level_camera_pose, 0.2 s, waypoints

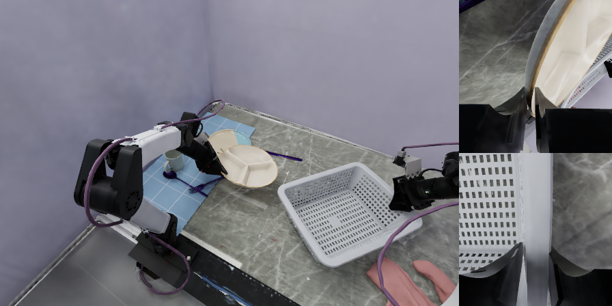R 529 615 346, -22 87 45, 94 7 33, 27. L -28 587 459, 63 77 14, 71 -64 29, 8. Camera 703, -1 73 68, 100 1 0
R632654337478587545594507533027 L493647365563577514571436529008

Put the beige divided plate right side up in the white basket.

R626652338482586548595502531000 L496634366569570519567429521000
